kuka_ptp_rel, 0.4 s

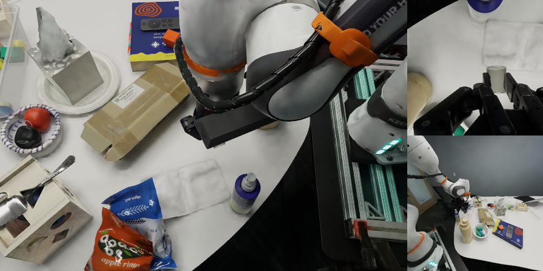R joints -14 -7 29 -153 14 144 63, 386 114 165, -5 7 -100, 87 49 -1, 24. Camera 385 403 727, 4 -46 -89, -99 -10 0

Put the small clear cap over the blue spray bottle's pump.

PTP_REL {A1 -0.05, A2 -11.25, A3 11.95, A4 -0.94, A5 -9.78, A6 -5.35, A7 17.13}
GRIP(0.0)
